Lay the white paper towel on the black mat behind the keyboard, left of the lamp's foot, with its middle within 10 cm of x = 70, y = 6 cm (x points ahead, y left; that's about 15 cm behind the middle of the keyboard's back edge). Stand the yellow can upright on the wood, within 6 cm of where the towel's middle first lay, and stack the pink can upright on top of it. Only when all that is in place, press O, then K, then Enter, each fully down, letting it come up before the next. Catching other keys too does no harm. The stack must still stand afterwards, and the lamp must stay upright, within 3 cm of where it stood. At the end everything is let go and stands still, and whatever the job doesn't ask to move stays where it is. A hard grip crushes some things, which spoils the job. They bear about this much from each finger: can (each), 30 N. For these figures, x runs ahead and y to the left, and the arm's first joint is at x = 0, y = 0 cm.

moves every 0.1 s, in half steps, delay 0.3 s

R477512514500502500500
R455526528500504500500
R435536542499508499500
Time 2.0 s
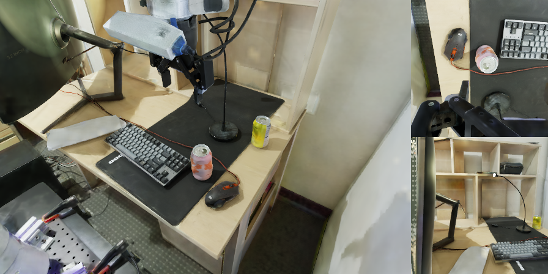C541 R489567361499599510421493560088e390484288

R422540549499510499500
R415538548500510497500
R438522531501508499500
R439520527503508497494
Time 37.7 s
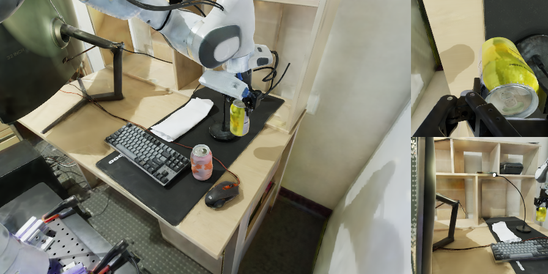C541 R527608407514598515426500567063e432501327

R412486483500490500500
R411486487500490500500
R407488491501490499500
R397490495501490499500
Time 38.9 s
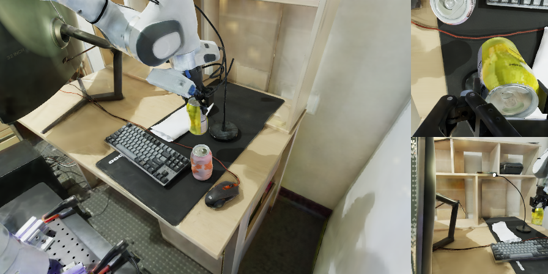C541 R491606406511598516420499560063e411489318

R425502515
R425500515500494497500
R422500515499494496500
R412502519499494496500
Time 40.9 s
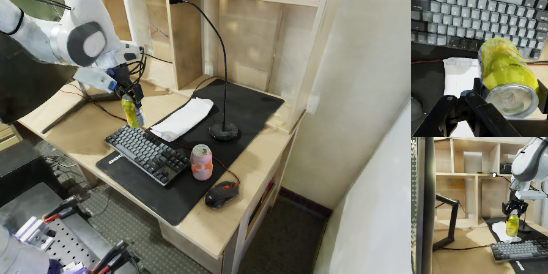C541 R434611422509598518415498552063e396486316

R433502521499494496500
R431504521499494496500
R428506524500494497500
R418508528500494497500
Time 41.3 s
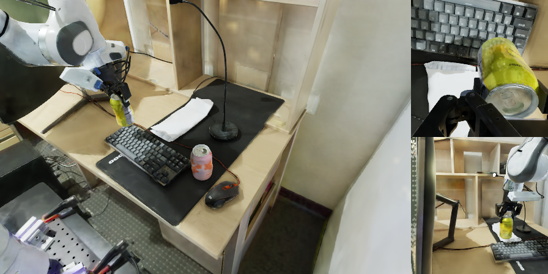C541 R423612425509598518414499551063e394486317

R432510525500494497500
R429512528500494497500
R426512534500494497500
R415514539499494499500
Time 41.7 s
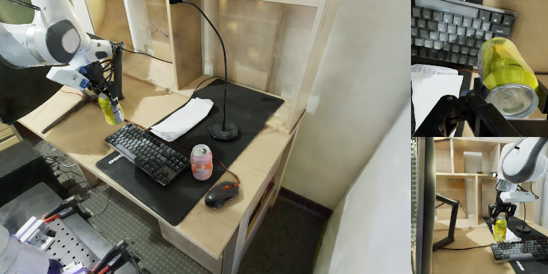C541 R412612427509598518413499549063e393486317

R431510538
R428510541
R426512542499494499500
R415512542499494499500
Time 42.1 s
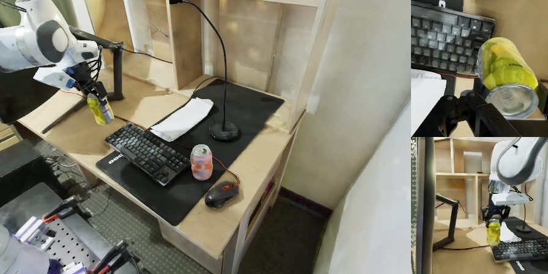C541 R400613430509598519412499547063e392486319

R431512535497494497500
R429516536496494499500
R428520538496494499500
R418526542496494499500
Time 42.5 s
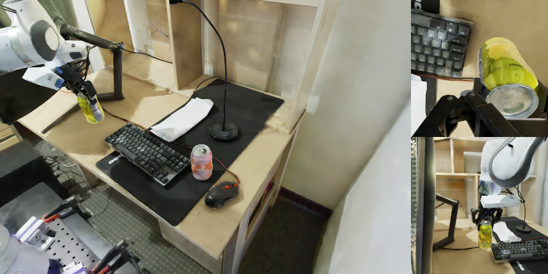C541 R389614434509598520411499546063e392487323

R433522535496494499500
R449544531496496499500
R466560528
R476570527
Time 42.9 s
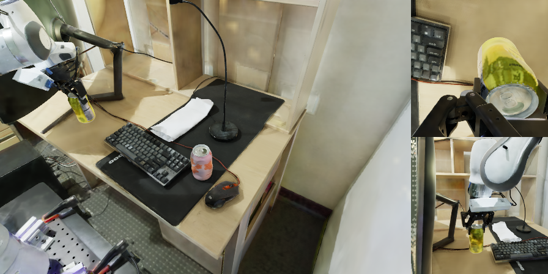C541 R379617437508598520410498544063e392489328

R483570528
R487562530
R491550528
R494538525
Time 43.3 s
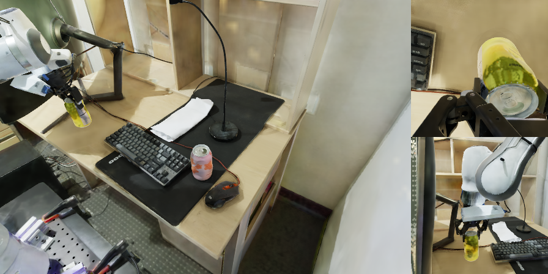C541 R375625438509598518410500543063e394492334

R494530523
R493520521
R493516518
R493514518
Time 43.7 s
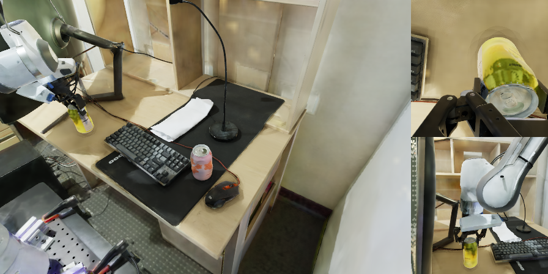C541 R375631439508598517410500544063e395495340

R493514516
R494514514
R494516514
R494516514
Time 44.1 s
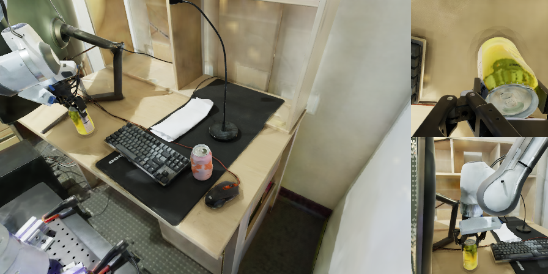C541 R375633439508598517410500544063e395496341

R494516514
R494516514
R494512514501498499525
R494512514501498499525
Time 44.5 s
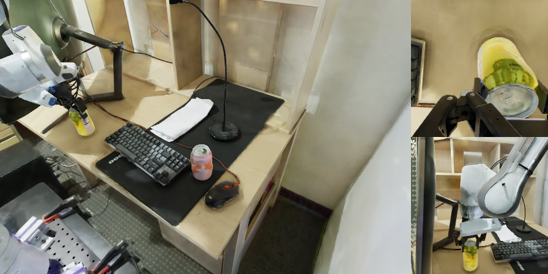C541 R375635439508598518410500544063e395496342

R494512514501496499524
R494510514501496499515
R494508514501496499506
R494506514
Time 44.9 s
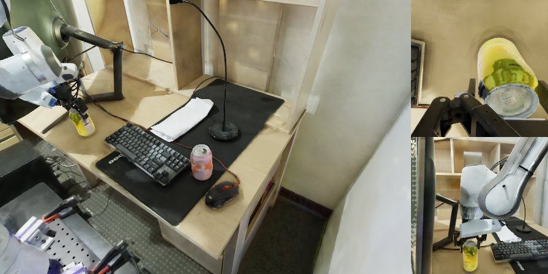C541 R375635439508598518410500544082e395497342

R494504511
R497502508
hold
hold
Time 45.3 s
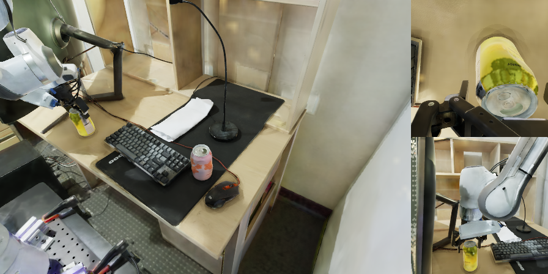C541 R374636440509598518409500542089e395498344

R500498497
R501498496
R501498496
R501498496
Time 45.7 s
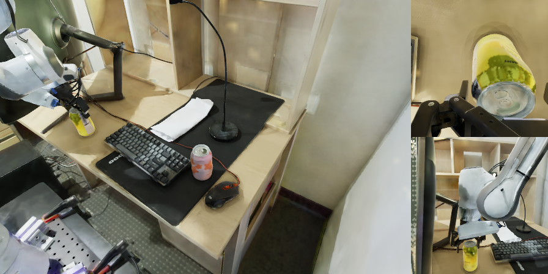C541 R374637441509598518409500542089e396498344

R501498496
R501498496
R501498496
R501498496
R501498496
R501498496
R501498496
R501498496
R501498496
R501498496
R501498496
R501496496
R501496499
R501496499
R501496499
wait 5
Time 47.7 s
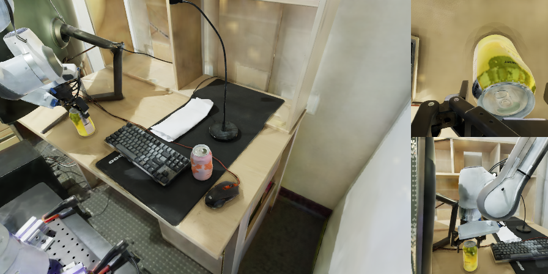C541 R374636441509598518409500542089e395498344

R500472500
R500442500
R514404494
R528378486500500500500
R555400471500500500500
R577434455497502500500
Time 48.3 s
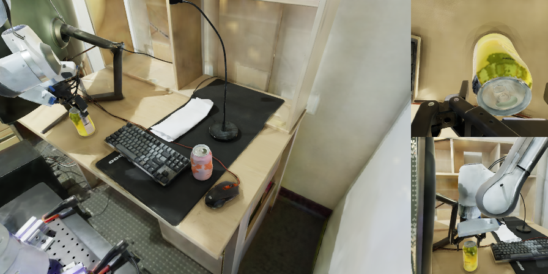C541 R373631441509598518410500544089e395495340

R588468447
R567490459496500501500
R565498464497500503500
R567498465499502504500
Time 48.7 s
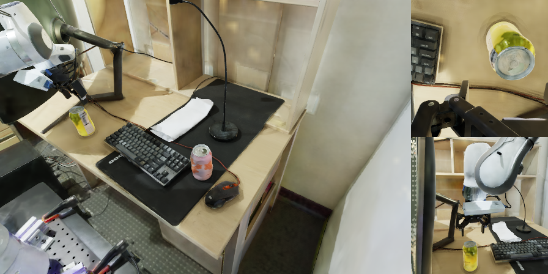C541 R383618437509598517411500546089e393490330

R577496464499502504500
R564492473
R567490473501500504500
R568490472
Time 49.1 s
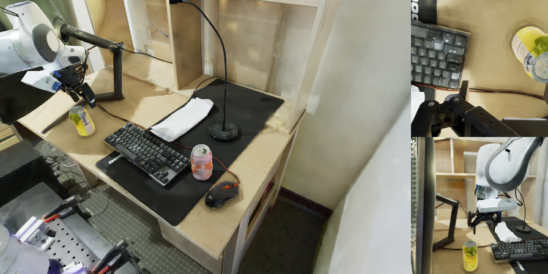C541 R393618430509599513413501549089e393488324

R579490466501500504500
R565492478
R568492478503502503500
R571492475
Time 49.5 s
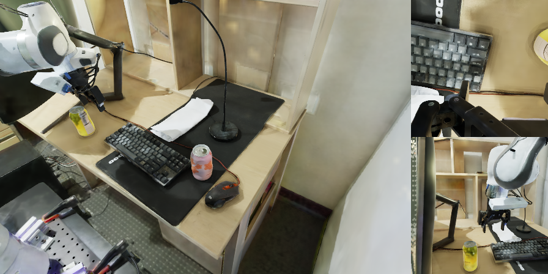C541 R403618424508599511414501551089e393487320

R579492469503502503500
R565492478
R569490476503500503500
R571490475503500503500
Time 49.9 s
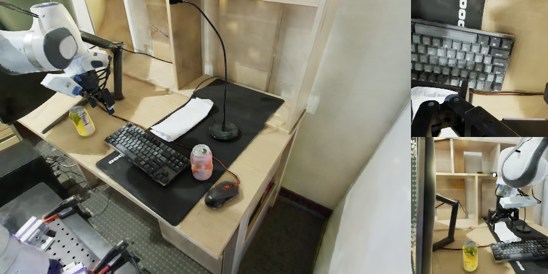C541 R413618419507599510415501553089e393486317

R582490469501502504500
R567492476
R569492473500500503500
R572492471500500503500
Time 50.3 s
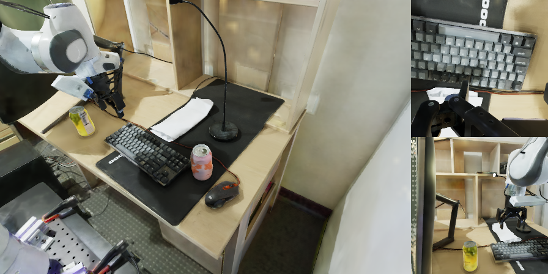C541 R423617414507599509417500555089e394485315

R582490466500502503500
R567490473
R569492473500502503500
R572492471499502504500
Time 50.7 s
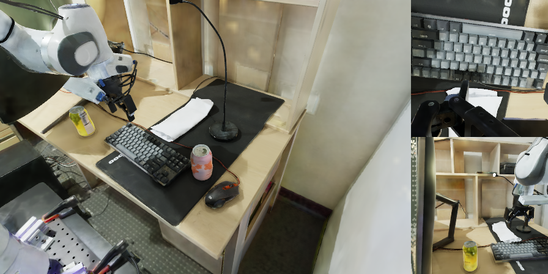C541 R434617409506599508418500557089e395485313

R582492466
R568492475
R572490476500500503500
R575490476499502504500
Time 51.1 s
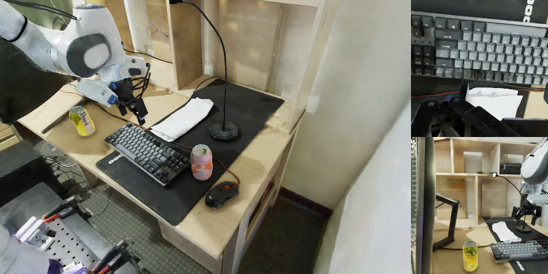C541 R444617403505600507420500560089e396485312

R586488474
R572490485
R576492483500500503500
R581494482499502504500
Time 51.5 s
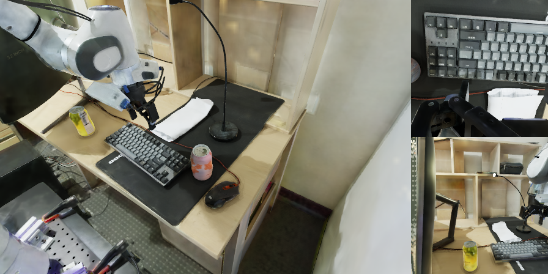C541 R454616397505600505421501561089e398485311

R591496478
R578500488499500504500
R582504486499502504500
R586506485
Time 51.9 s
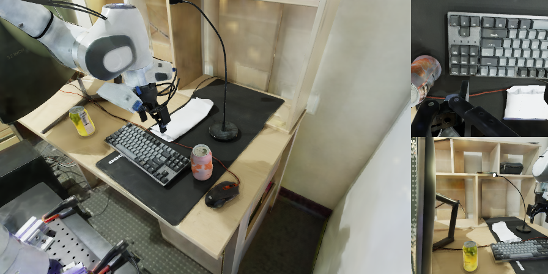C541 R463615392504600504423501564089e399485311

R598506479497502506500
R584506485
R588506483
R585508486499500504500
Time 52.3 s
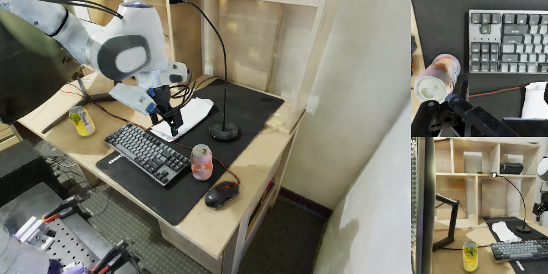C541 R473614387503600503425501566089e402485311

R586508485
R582508486499500504500
R565508495
R557508500
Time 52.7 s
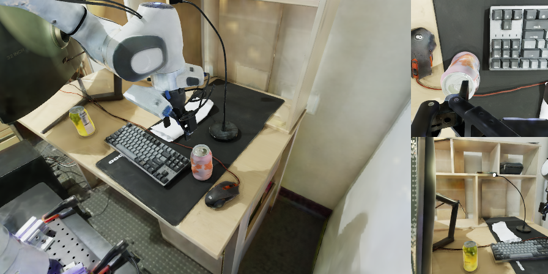C541 R483614382502600501426501567089e406486312

R551508503500498503500
R549508502
R548508500
R545510500499498501500
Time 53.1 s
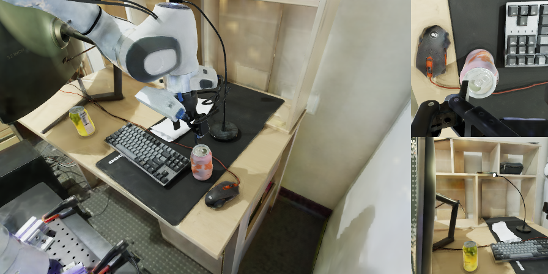C541 R489613379501600500427501568089e409487313

R544510502
R541510502
R542508500
R540508500
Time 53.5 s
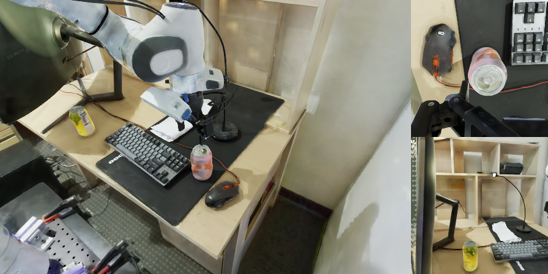C541 R492613378501600500428501569089e410487313

R534508503
R531508506
R527510507
R527510507
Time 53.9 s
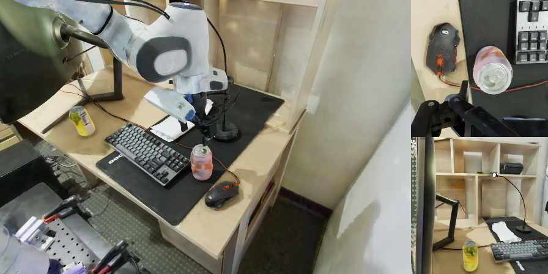C541 R494613377501600500428501570089e411488314

R527510507
R524508507
R517508506
R507504504
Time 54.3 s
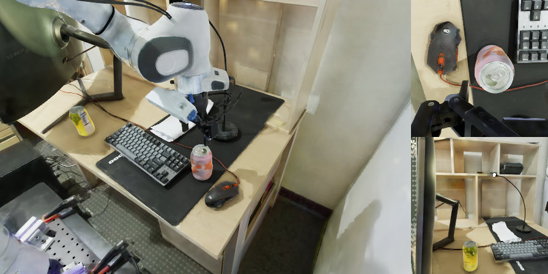C541 R495614377501600500427501569089e412488315

hold
R496498501
R496496501
R494496500
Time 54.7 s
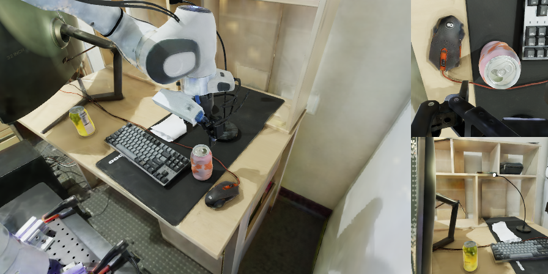C541 R498615378500600499427501568089e414489316

R494496500
R494496500
R494496500
R496496499
R496496499
R496496499
R496496499
R496498499
R496500499
R496500499
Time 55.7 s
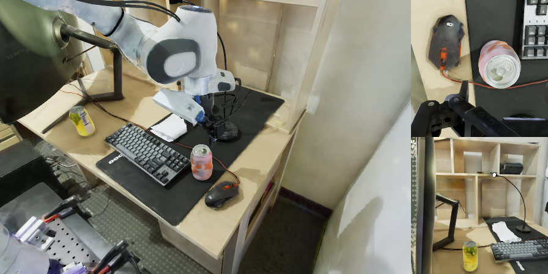C541 R498615378500600500427500568089e414489316

R496502499
hold
hold
hold
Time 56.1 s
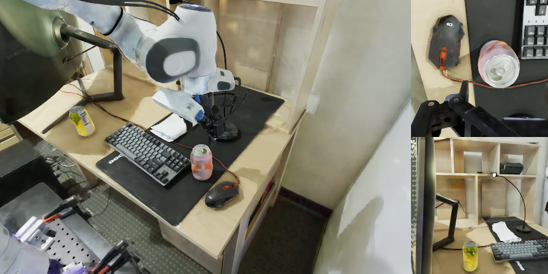C541 R497614378500600500427500568089e414489316

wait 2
R504530501
R507556504
R510574507
R513582510
R514578511
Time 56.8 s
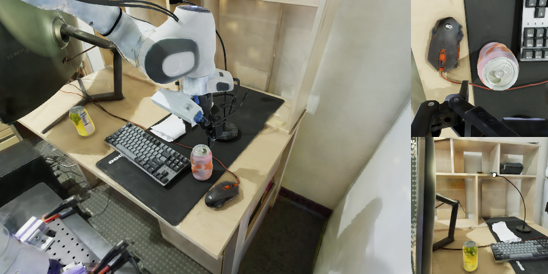C541 R496616377500600499427500568089e415489316

R516568510
R516556510
R516546510
R514536509
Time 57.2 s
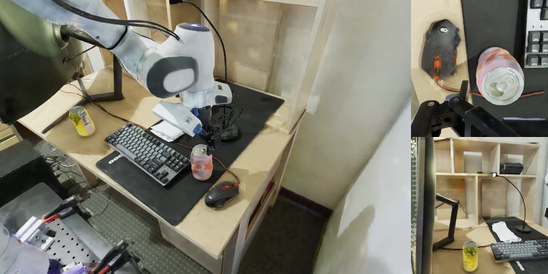C541 R496625377499600499427500568089e418491319

R513532507
R511532509
R510534507
R510536507
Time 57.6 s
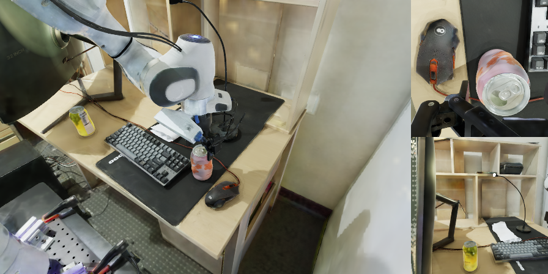C541 R496629377499600499427500568089e420493321

R510530507
R510524507
R511520509
R513516507
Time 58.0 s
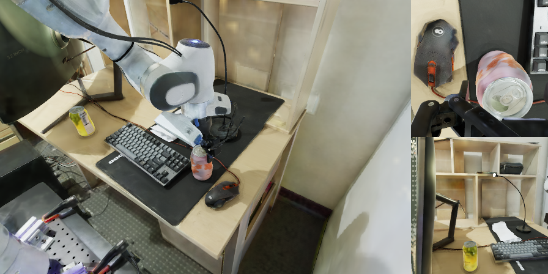C541 R496632377499600499427500568089e421493322

R513516507
R513516507
R510514507
R507512504
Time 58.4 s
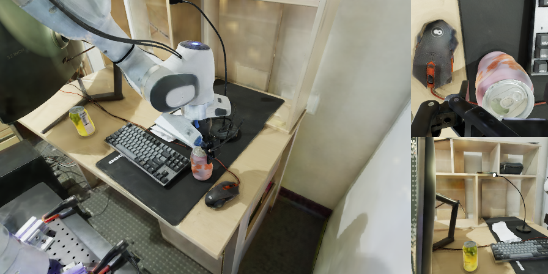C541 R496632377500600499427500568089e422494322

R507506504
R507500504
R506496503
R503496503
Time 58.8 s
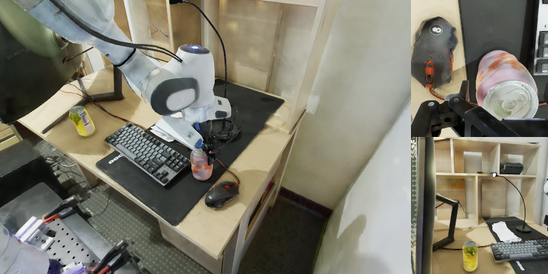C541 R497635378500600500427500568089e423495323

hold
hold
hold
hold
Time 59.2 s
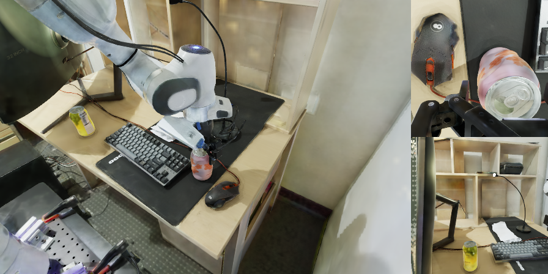C541 R498634378501600500427501568089e423495323

hold
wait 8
R500498500500502500475
R500498500500502500475
R500480500500502500477
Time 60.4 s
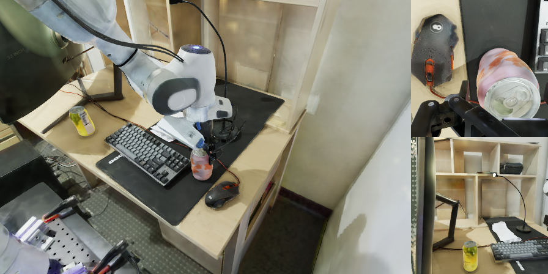C541 R498635378500600500427500568089e423495323

R500464500500502500487
R500436500
R497412500
R477394506
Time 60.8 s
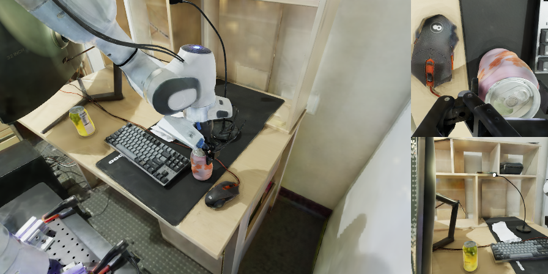C541 R498634378500600499427500568065e422494323

R458386514
R458416511
R467448504
R477478494
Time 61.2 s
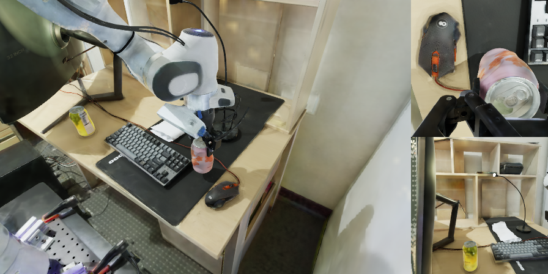C541 R497622380499600500426500568065e418492320

R486496489
R490500487
R492498489
R494496491
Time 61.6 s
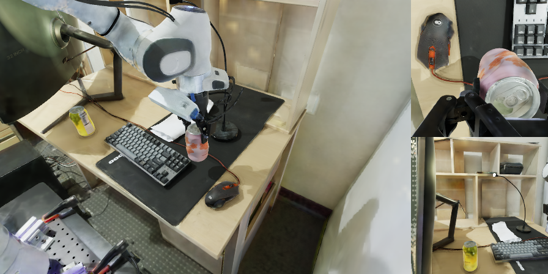C541 R494616382499600500426500567065e414489317

R497494494
R499494496
R503496497
hold
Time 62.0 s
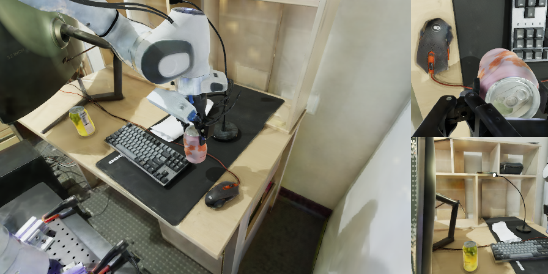C541 R493616381499600500427499569065e413489317

R504502501
R504504501
R504504501
R504502501
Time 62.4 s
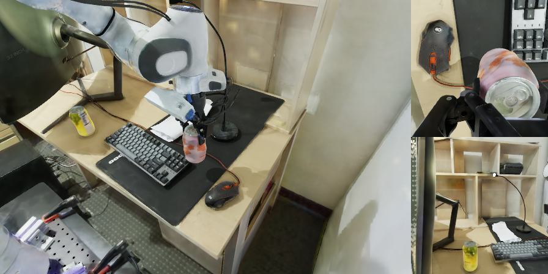C541 R493615380500600499427500569065e412488316

R504502501
hold
hold
hold
